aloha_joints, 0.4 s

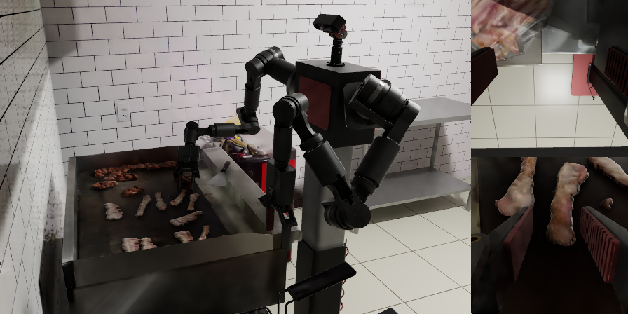R joints -104 80 118 -100 92 73 -77, 468 -213 20, 32 82 -47, 93 -37 -1, 42. L joints 51 71 -96 -114 -48 142 -50, 376 464 135, 2 -1 -100, 1 -100 1, 86. Camera 845 1408 756, -32 -88 -34, -94 35 0
[0.888, 1.243, -1.671, -1.987, -0.839, 2.473, -0.872, 1.00, -1.815, 1.396, 2.058, -1.751, 1.601, 1.280, -1.350, 0.49]

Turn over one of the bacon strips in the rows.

[0.895, 1.248, -1.671, -1.994, -0.836, 2.470, -0.875, 1.00, -1.814, 1.398, 2.054, -1.743, 1.599, 1.278, -1.357, 0.49]
